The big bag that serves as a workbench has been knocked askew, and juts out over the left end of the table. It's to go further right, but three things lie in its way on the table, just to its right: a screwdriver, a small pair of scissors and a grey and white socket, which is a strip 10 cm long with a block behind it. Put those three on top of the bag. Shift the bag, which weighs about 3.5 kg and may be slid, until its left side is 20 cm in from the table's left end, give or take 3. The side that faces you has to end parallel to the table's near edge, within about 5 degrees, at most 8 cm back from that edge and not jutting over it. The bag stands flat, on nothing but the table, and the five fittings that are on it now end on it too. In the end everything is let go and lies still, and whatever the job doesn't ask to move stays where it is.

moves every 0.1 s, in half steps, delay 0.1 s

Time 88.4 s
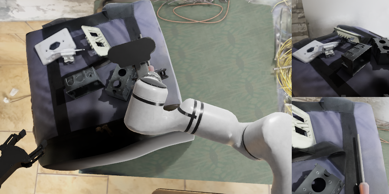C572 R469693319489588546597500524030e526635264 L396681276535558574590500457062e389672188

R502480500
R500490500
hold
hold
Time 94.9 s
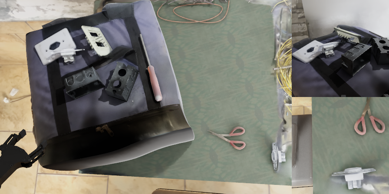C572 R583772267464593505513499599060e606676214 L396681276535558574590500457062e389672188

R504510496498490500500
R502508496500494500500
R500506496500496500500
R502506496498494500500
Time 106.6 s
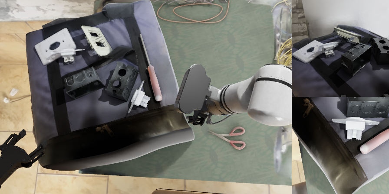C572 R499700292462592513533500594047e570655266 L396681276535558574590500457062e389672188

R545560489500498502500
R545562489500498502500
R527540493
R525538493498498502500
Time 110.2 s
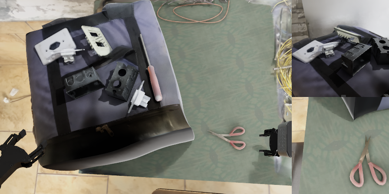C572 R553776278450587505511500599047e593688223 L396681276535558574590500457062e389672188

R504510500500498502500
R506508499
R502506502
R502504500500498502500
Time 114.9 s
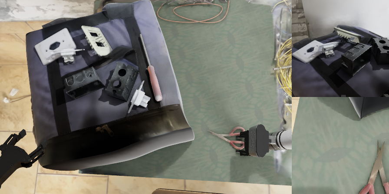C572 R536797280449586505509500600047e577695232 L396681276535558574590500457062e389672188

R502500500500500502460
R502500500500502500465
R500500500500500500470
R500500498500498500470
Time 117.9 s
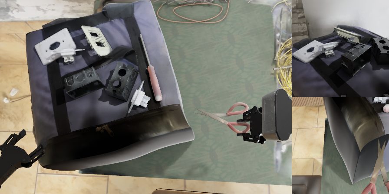C572 R523699280445583503507501600031e597662247 L396681276535558574590500457062e389672188

R420430508502494502490
R420456508
R420472506
R428484506
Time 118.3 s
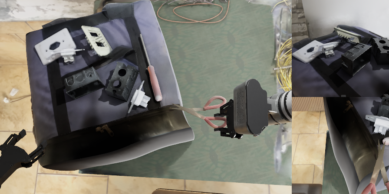C572 R508690282445583502505501600031e588655258 L396681276535558574590500457062e389672188

R426490506
R424496506502496502490
R422496504
R450496503
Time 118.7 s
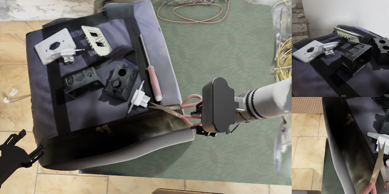C572 R493689284444583503504500600031e578652264 L396681276535558574590500457062e389672188

R450496503
R436500507498500502490
R420498502
R450498501
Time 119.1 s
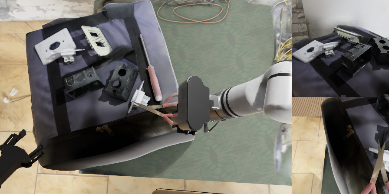C572 R482689285444583502504500600031e570651267 L396681276535558574590500457062e389672188

R450496501
R436498507500498502490
R420498502
R450500499
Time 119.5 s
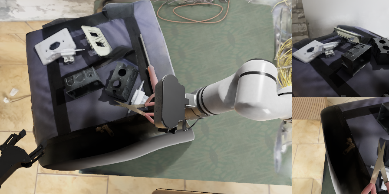C572 R470689286443582502503500600031e560649269 L396681276535558574590500457062e389672188

R450498499
R436498507
R422498502
R450500499
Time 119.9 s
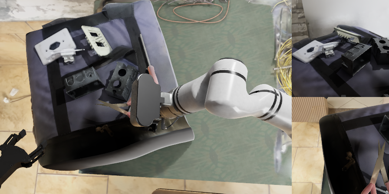C572 R459688287443582502503500600031e551647270 L396681276535558574590500457062e389672188

R450500499
R436500507500498502490
R424498502
R426506502
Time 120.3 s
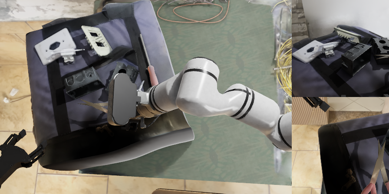C572 R447688288442581501502500600031e540644269 L396681276535558574590500457062e389672188

R426512502
R442512500
R451522497500498502490
R452534499
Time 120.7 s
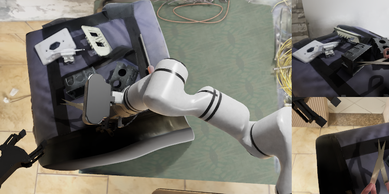C572 R435691289441581501501500600031e529643266 L396681276535558574590500457062e389672188

R464546500
R477548496
R490546497
R496542498
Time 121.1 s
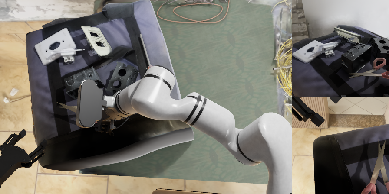C572 R430699289441581501501500600031e525645264 L396681276535558574590500457062e389672188

R500532500
R500524500
R498514498
R498510498
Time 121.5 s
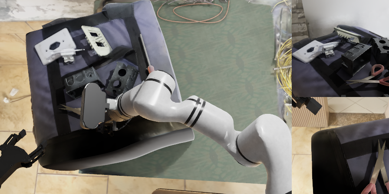C572 R430705289441581501501500600031e525649264 L396681276535558574590500457062e389672188

R498504500500498500514
R500502500500498500514
R498498498500500500512
R498498496
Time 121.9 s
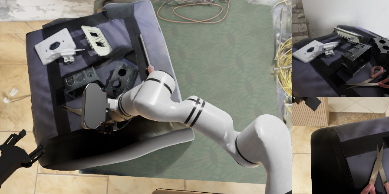C572 R430705289441581501501500600043e525649263 L396681276535558574590500457062e389672188

hold
hold
hold
R500492500
R500482500
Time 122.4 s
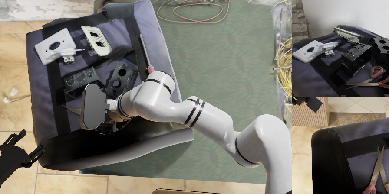C572 R430705289441581500500500600043e525648263 L396681276535558574590500457062e389672188

R500464502
R500452502
R500458502
R500470502
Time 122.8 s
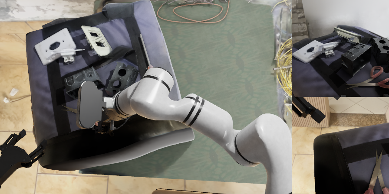C572 R430698289441581500500499600043e524645263 L396681276535558574590500457062e389672188

R502484502
R500492502
hold
hold
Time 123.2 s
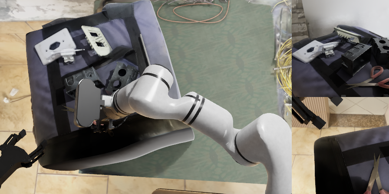C572 R430696289441581501500500600043e524643264 L396681276535558574590500457062e389672188

hold
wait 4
R512494499500500500518 L495502507500496498460
R522488498500500500518 L487504513499494494460
R544478501500500500512 L479508528499488488460
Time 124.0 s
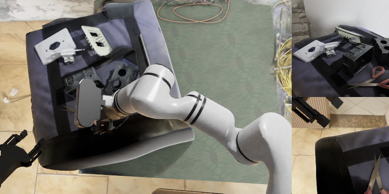C572 R432694288441581500500500600059e527643265 L395682277534558574591498459031e389672189

R562470501 L470510539498484484469
R551476505 L477508531499488488481
R549476503 L477508531499488488495
R558470498 L472510537497484486500
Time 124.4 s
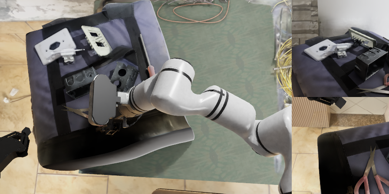C572 R442689288441581500500500600061e536643268 L389684283532556576594489468000e388673192

R566464501 L466512542496482484500
R545478503 L479506528499488490500
R546480501 L477506529499488488500
R558476498 L472510535498484484500
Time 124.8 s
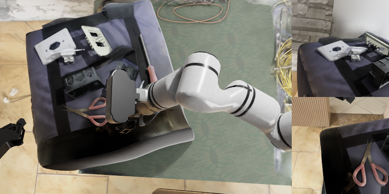C572 R452684287441581500500500600061e544643270 L384686290529554579596479479000e387674196

R568470501 L466512542498482484500
R546482501 L481506528499490490500
R548488501 L479508528499488490500
R562486498 L472510535499484486500
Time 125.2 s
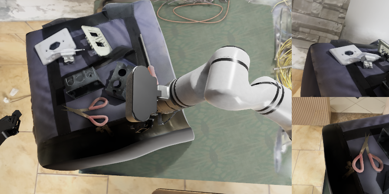C572 R463679287441581500500500600061e553642270 L378688297526553581595470489000e387675199

R574484500 L466512542498482484500
R548490501 L479508528499490488500
R548494501 L479506528499490490500
R562492498 L472508535497484486500
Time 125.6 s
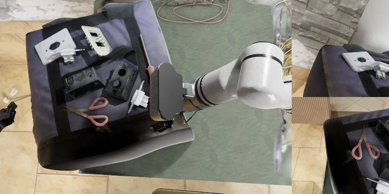C572 R474676286441581500500500600061e562643269 L373690303523552582592461499000e386675203

R576494500 L466510542496482484500
R552498501 L479506528499490490500
R552496501 L481508528499488490500
R562492498 L474512535499484486500
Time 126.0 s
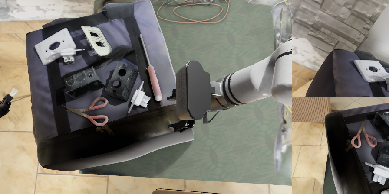C572 R486675286441581500500500600061e570643267 L368692309519552584588453510000e385675208

R576492498 L470514541498484484500
R550498499 L481510528499490490500
R550498501 L485512530499488490500
R562494498 L482522536497484486500
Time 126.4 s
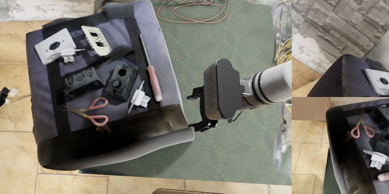C572 R498673285441581500500500600061e578644265 L363694316515551585582446519000e385675212

R576492498 L482530542496482482500
R548498499 L491516527499488488500
R548498499 L493520529499488490500
R562494498 L488532537498482484500
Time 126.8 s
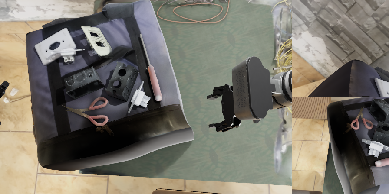C572 R509672285441581500499499600061e585644261 L359699322510551585574439528000e386676217

R568494499 L492536539498484482500
R566494499 L490540541496480480500
R570494497e548484463 L489544547496476478500
R550496499e541482468 L495530533499486486500
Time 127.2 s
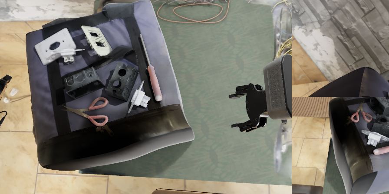C572 R523670284441581500498499600061e592643257 L356707331504553585559430540000e388678222

R546496501 L495528533498484484500
R548494499 L488536539496476478500
R550496499 L494540543495474474500
R542496500e527482471 L494534539497474474500
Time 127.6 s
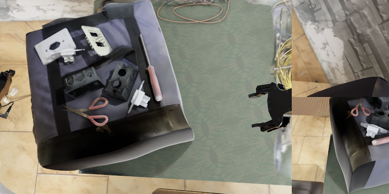C572 R532669284441581500500499600061e597639251 L354714337499555584541424550000e391679228

R524498499e524480475 L499520524499484486500
R518498502 L500518522497488490500
R514500501 L499518524497488488500
R514502501 L500516520499492490500
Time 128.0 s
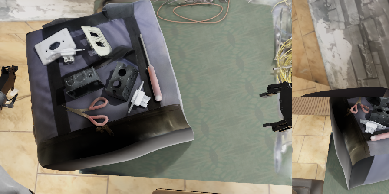C572 R536668284441581500500500600061e600637248 L353718342495556582527421555000e392679233

R508500499e510488485 L500512516500494496500
R506500499e512484483 L500510516500496498500
R506500501 L504510516500498496500
R504502502 L503510512
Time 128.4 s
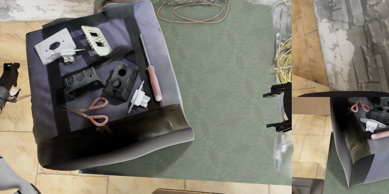C572 R537668283441581500500500600061e602635246 L353721345495557582522421557000e393678236

L499504510
L499502510
L499502510
Re507488489 L501502510
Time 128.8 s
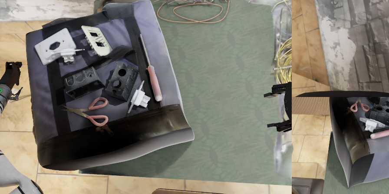C572 R537668283441581500500500600061e602634246 L353722347495557582522421557000e394678238

Re507486487 L499500508
L499500506
L498498504
hold
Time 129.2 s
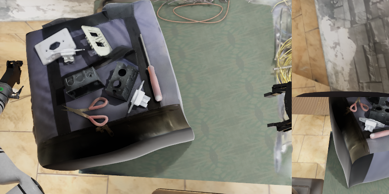C572 R537668284441581501500500600061e603633245 L353723348495557582522421557000e394677239

hold
hold
hold
hold
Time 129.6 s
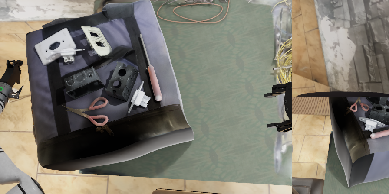C572 R537669283441581500500500600061e603633245 L353722348495557582522421557000e394677239

hold
hold
L504500502
L510500501
L521502504500502498500
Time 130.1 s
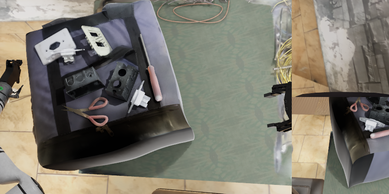C572 R537669284441581500500500600061e603633245 L354721349494556583522420556000e394677239

L530508503500504496500
L539508504500506496500
L543508506500508496500
L551508505500508496500
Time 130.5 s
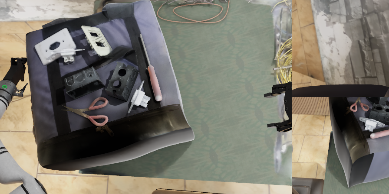C572 R537669284441581500500500600061e603633245 L360722350498556583522419555000e395679239

L557506506500510496500
L579508510499514494500
L594508510499516492500
L598510510497518492500
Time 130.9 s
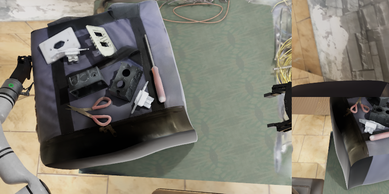C572 R537669284441581500500500600061e603633245 L368721351502555584525419553000e397682238

L593512506497516492500
L591512505497516492500
L597514504497518492500
L593514502497516492500
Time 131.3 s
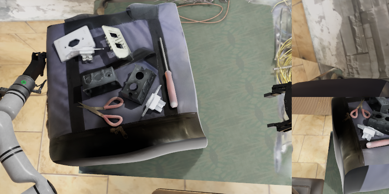C572 R537669284441581500500500600061e603633245 L380721353509555583527418551000e400685238

L585514501497514492500
L570514499497512494500
L560512496495510494500
L556512496495510494500
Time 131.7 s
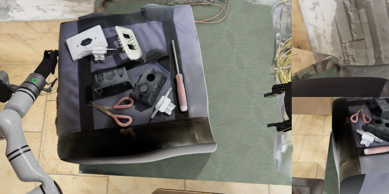C572 R537669284441581500500500600061e603633245 L389721354514554583528418549000e403687238

L552512497498510496500
L548512497498508496500
L546512495495508494500
L542512494495508494500
